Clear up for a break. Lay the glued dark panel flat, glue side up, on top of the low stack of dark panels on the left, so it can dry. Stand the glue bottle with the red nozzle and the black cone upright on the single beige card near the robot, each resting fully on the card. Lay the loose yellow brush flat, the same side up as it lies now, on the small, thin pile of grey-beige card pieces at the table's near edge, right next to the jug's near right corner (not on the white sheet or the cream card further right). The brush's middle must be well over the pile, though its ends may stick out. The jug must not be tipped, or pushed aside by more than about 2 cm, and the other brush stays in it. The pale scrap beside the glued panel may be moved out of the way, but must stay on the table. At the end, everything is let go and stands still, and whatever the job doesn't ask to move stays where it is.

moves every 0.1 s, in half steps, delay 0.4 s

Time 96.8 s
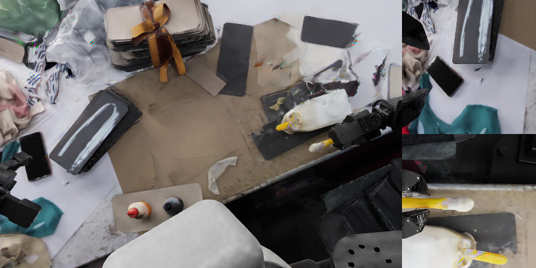C577 R604735298488599495461500592019e630617237 L375708273486595529445517418065e372602180

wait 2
R512506503500502500490
R521512508500504500490
R525516509498506499490
R521518506498506501490
R524518504499506502490
R526518505500508500490
R520516503498506499490
R517516505500506500490
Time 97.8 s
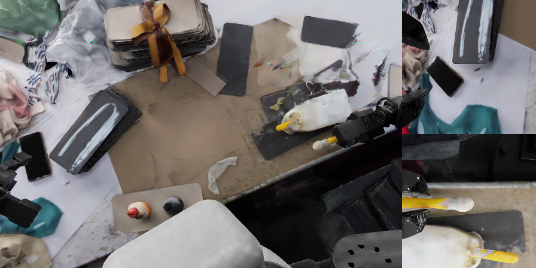C577 R608736300488599495463500593019e629617238 L375708273486595529445517418065e372602180

R522518504499506502490
R524518502498506501490
R525518507498506499490
R523518506500506500490
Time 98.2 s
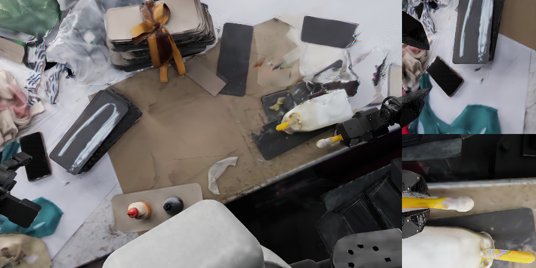C577 R613739301487599496467500595019e629619240 L375708273486595529445517418065e372602180

R523518506500506500490
R524518504500506500490
R523518506500506500490
R524518504498506499490
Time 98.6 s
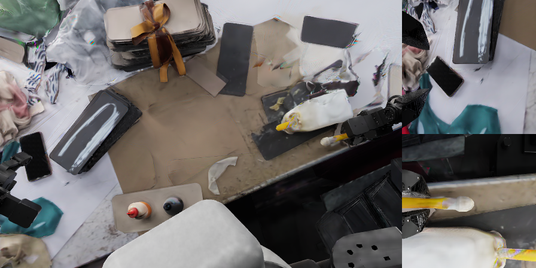C577 R617742303487599496471500596019e628621242 L375708273486595529445517418065e372602180

R524518504498506499490
R523518506499506502490
R526518505500506500490
R528518505500506500490
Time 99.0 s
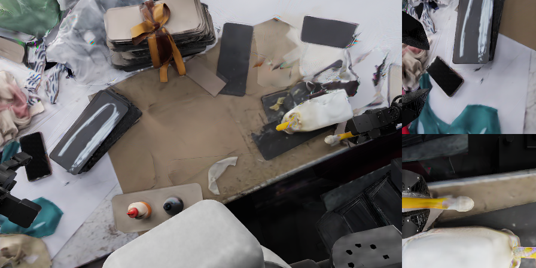C577 R622745305487599497475500597019e627623244 L375708273486595529445517418065e372602180

R516514502
R515518506498504499490
R512524509498504499490
R511528511500504500490
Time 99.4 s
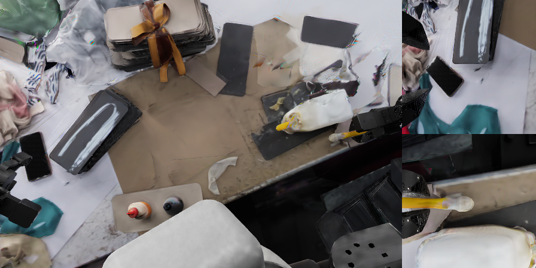C577 R627748306487599497479500598019e626626247 L375708273486595529445517418065e372602180

R511522507
R505516503
R500516506
R498518506
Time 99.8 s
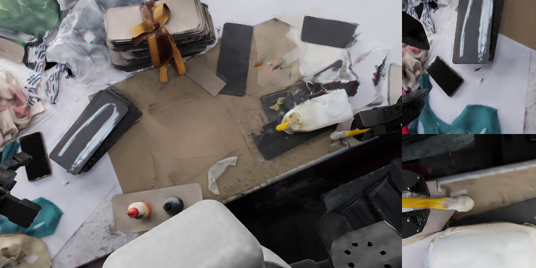C577 R630751308486599497481500598019e624629250 L375708273486595529445517418065e372602180

R498516506
R499510502500500500516
R500506500500500500516
R501504498500500500514
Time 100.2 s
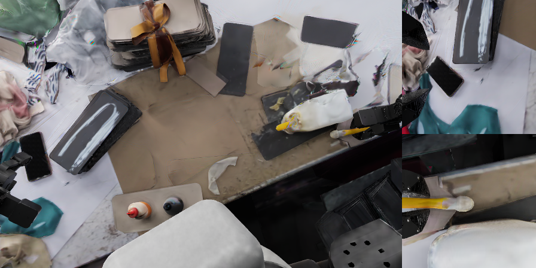C577 R631754310486599498482500598019e622632253 L375708273486595529445517418065e372602180

R499504498498500499506
R499502498
hold
hold
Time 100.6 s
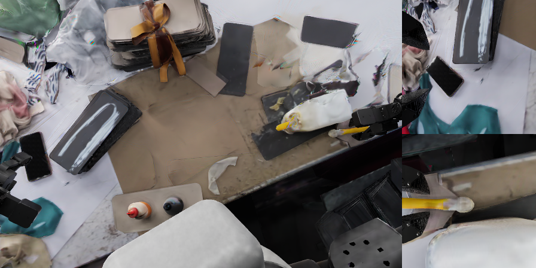C577 R631756311487599498482500598031e621634254 L375708273486595529445517418065e372602180

hold
R502478499
R505456495
R510430492
R510418486
R510414484
